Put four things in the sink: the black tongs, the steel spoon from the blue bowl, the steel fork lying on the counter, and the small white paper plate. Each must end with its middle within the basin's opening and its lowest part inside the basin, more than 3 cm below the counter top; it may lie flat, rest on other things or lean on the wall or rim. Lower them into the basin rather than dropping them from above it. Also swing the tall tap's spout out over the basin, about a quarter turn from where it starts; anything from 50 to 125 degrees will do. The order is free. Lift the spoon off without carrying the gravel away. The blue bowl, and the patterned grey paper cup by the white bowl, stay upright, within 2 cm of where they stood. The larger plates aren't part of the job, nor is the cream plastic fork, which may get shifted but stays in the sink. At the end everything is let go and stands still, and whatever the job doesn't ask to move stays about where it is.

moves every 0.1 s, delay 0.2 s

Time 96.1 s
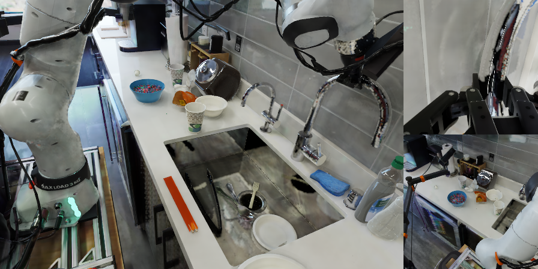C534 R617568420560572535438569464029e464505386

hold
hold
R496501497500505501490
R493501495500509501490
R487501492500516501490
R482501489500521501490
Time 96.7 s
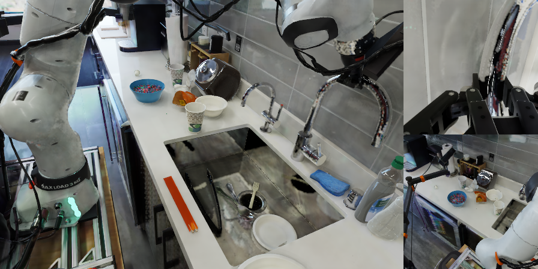C534 R617568420561571535438570464029e463505387

R475501486501526502490
R469501485502529502490
R464501486503531502490
R462501488504531502490
R460501490504531502490
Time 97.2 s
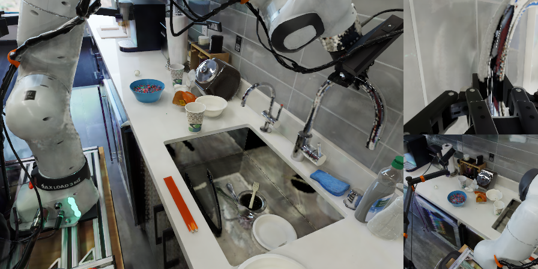C534 R613567417568571515432570479029e457502391

R460501493505531501490
R459501496505531501490
R459501499505531501490
R459501502505531502490
R459500504505531502490
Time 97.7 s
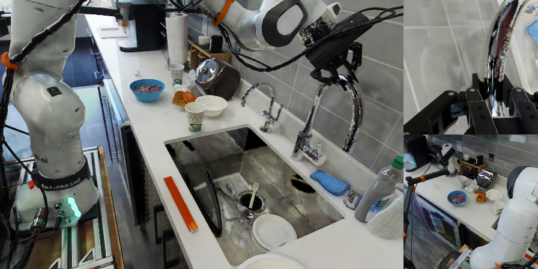C534 R604567414570570490430571504029e449499397

R459500507505531501490
R460500510505531501490
R461500513505531500490
R462500515504531500490
R464500517503531499490
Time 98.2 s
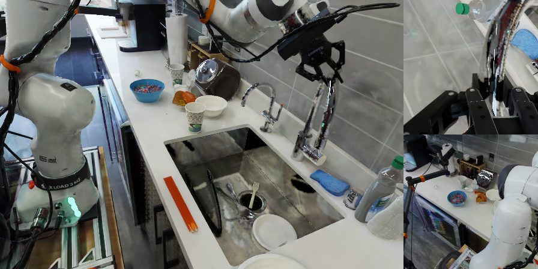C534 R593568415562571467435570529029e443497401

R468500518502530499490
R477499514501523499490
R481499513501520499490
R484499512500518499490
R484499512500517499490
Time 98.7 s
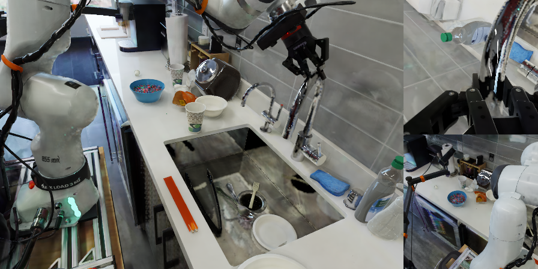C534 R584568419550572452447569549029e442499407

R487499511500515499490
R488499511500514499490
R488499511500514499490
R489499511500513499490
R490499510500512499490
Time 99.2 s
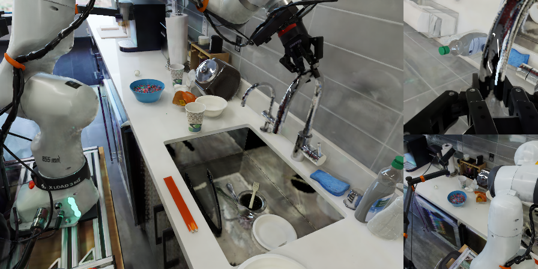C534 R581568422543572445455569556029e443502412

R490499510500511499490
R492499508500508499490
R494499506500506499490
R495499505500505499490
R495499505500504499490
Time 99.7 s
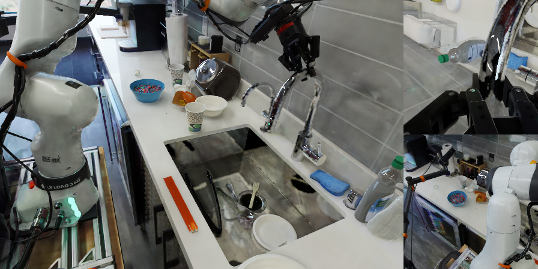C534 R580568424538572442460569559029e444504415

R495499505500504499490
R495499504500504499490
R495499504500504499490
R495499504500504499490
R495499504500504499531
R495499504500504499531
R495499504500504499531
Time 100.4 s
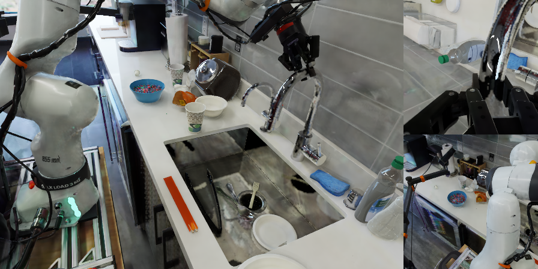C534 R580568424538572442460570560029e444505416

R496497500500504499524
R497495495500504499515
R497493491500504500506
R497494490499504500500
R498495491
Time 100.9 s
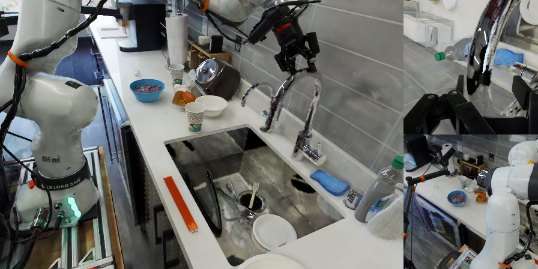C534 R579569427538572442461569561061e444505417

R499497494
R499499497
hold
hold
hold
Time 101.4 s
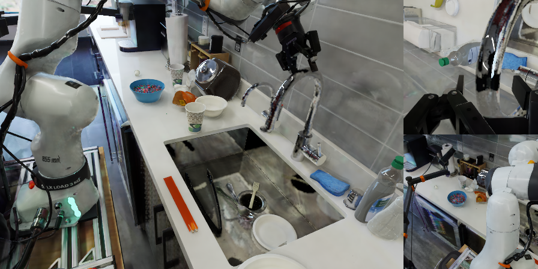C534 R579567425537572441463570561061e444505417

R494491508
R490481515
R484471525
R480464531
R478461533
R478461533
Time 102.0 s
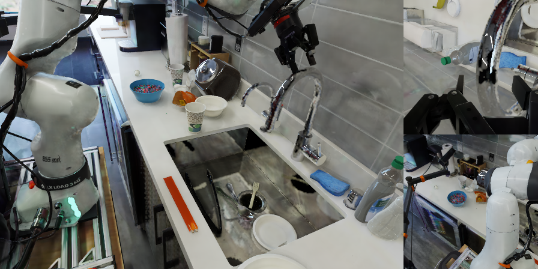C534 R576561430536571440463570561061e443505418

R485473523
R491485513
R496495504
R498500500
hold
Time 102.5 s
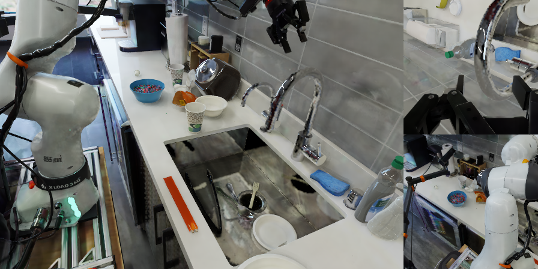C534 R571551438537571440464571561061e441505418

hold
hold
hold
hold
hold
hold
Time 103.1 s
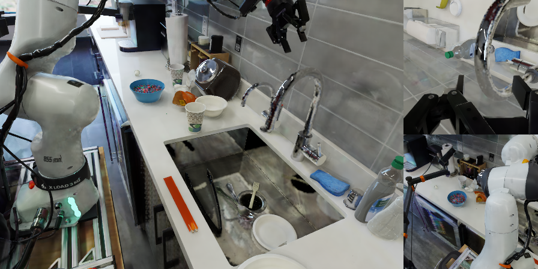C534 R570551438537571440463571561061e441505418

hold
R499502500
R500502499
R500502499
hold
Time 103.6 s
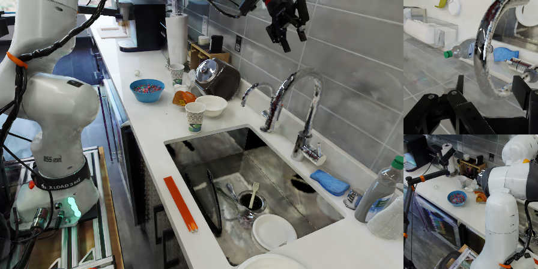C534 R570551438537571440463570561061e441505418

hold
hold
hold
hold
hold
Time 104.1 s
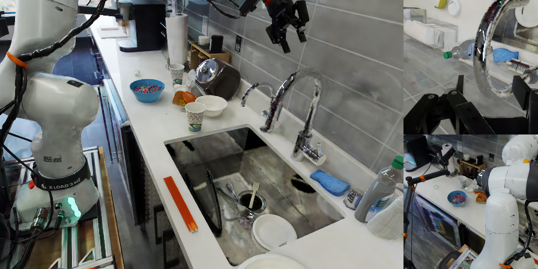C534 R570551438536572440462570561061e441504418

hold
hold
hold
hold
hold
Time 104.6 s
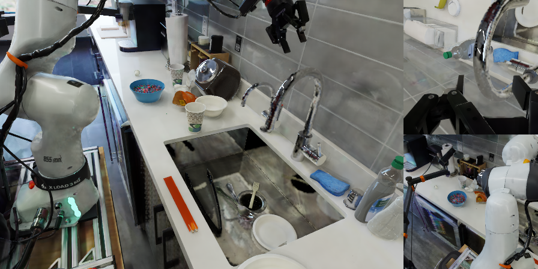C534 R570551438536572440462570561061e441504418

hold
hold
hold
hold
hold
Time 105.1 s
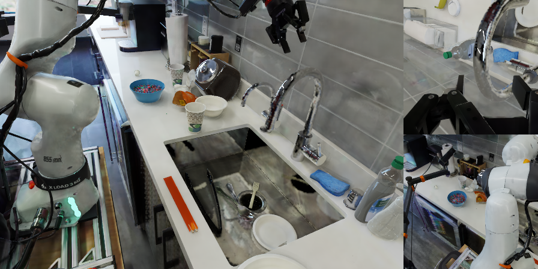C534 R570551438536572440462570561061e441504418

done
